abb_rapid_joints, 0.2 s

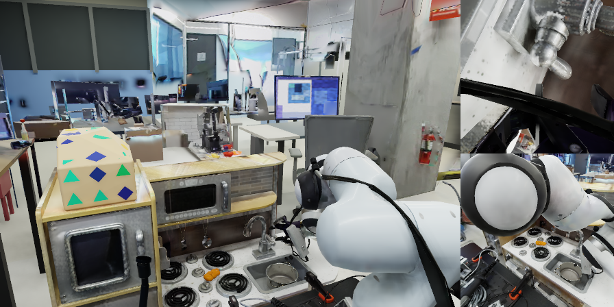R joints -22 83 -8 -57 103 130 -53, 784 -229 71, 76 44 -47, 31 38 87, 56. Camera -313 407 787, 90 -35 -26, -36 -93 0
MoveAbsJ [-21.6,83.1,-7.8,-56.7,102.8,129.6,-53.0], vmax, fine, tool0;
g_MoveTo 56.1;

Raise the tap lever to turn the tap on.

MoveAbsJ [-19.8,88.2,-8.0,-49.0,102.2,131.8,-49.4], vmax, fine, tool0;
g_MoveTo 56.4;
